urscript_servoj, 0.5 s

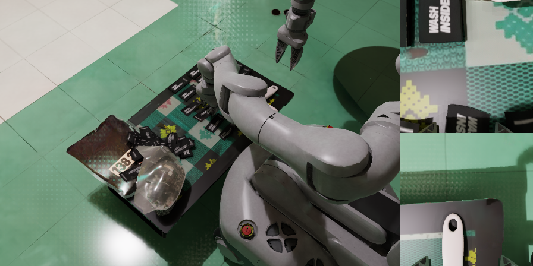R joints 77 -62 -154 -112 -150 32 -49, 434 -358 171, 0 -1 -100, -100 2 0, 54. L joints -24 -6 113 -42 -38 34 -39, 576 -87 26, 16 -17 -97, -98 5 -17, 43. Camera 21 623 1163, 37 -43 -82, -75 -66 2
servoj([1.3465, -1.0896, -2.6903, -1.9545, -2.6220, 0.5623, -0.8586]) # right
rq_move(141) # right
servoj([-0.4116, -0.1094, 1.9793, -0.7276, -0.6669, 0.5969, -0.6838]) # left
rq_move(164) # left

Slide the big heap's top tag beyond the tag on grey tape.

rq_move(138) # right
servoj([-0.4781, -0.0398, 1.9620, -0.8911, -0.6936, 0.6723, -0.6593]) # left
rq_move(163) # left
